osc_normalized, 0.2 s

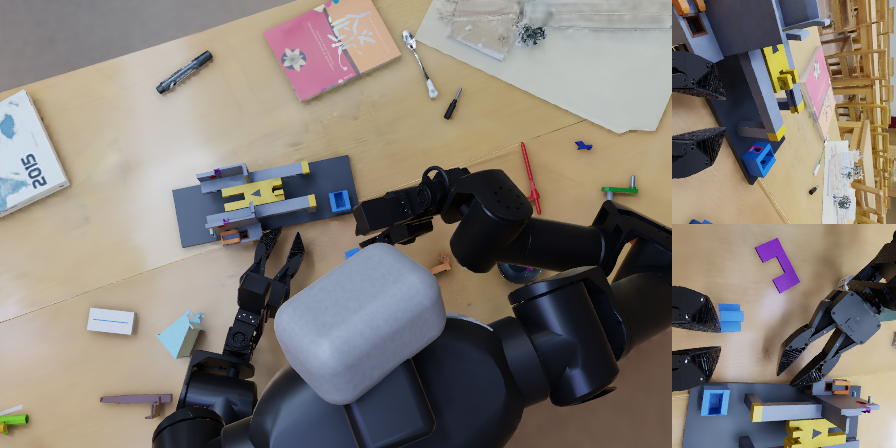R 251 -85 123, 3 50 -87, 100 -3 1, 13. L 316 38 42, 69 -59 -42, -65 -76 0, 28. Camera 96 24 1403, 15 -6 -99, -35 -94 0

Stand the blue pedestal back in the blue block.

[-0.047, -0.004, 0.014, 0.006, 0.003, 0.016, 0.75, 0.000, 0.000, 0.000, 0.000, 0.000, 0.000, 0.35]
